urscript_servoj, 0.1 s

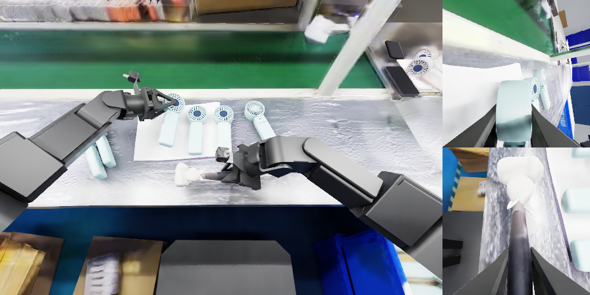R joints -23 25 52 -97 -34 40 51, 414 13 54, 2 66 -75, 100 -1 2, 26. L joints 34 -36 -47 66 105 -10 -40, 644 187 80, 46 -77 -45, -13 -56 82, 31. Torso joints 62. Base. Camera 217 26 549, 50 0 -87, 0 -100 0
servoj([-0.4044, 0.4381, 0.9068, -1.6947, -0.5879, 0.6997, 0.8838]) # right
rq_move(190) # right
servoj([0.5873, -0.6348, -0.8127, 1.1445, 1.8306, -0.1700, -0.6915]) # left
rq_move(175) # left
set_torso([0.062])
set_base([0.000, 0.000, 0.0000])

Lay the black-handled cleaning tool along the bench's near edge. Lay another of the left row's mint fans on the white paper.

servoj([-0.4044, 0.4273, 0.9158, -1.6430, -0.5407, 0.7172, 0.8274]) # right
rq_move(255) # right
servoj([0.5833, -0.6086, -0.8127, 1.0794, 1.8151, -0.2135, -0.6917]) # left
rq_move(255) # left
